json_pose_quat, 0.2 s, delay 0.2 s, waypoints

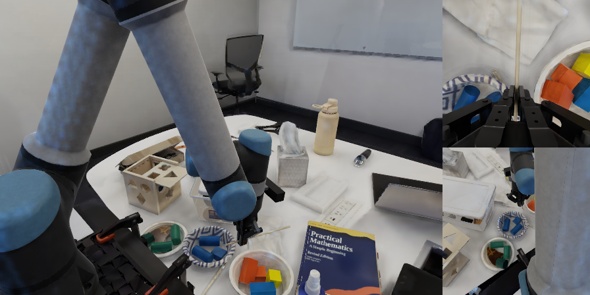R 416 -92 84, -9 5 -99, -32 -95 -2, 4. Camera -28 -458 641, 64 63 -44, 69 -72 -3
{"arm": {"position": [0.416, -0.092, 0.084], "rotation": [0.018, -0.985, 0.162, 0.051], "gripper": 0.004}}

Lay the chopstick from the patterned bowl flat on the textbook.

{"arm": {"position": [0.459, -0.201, 0.105], "rotation": [0.005, -0.998, -0.054, 0.021], "gripper": 0.000}}
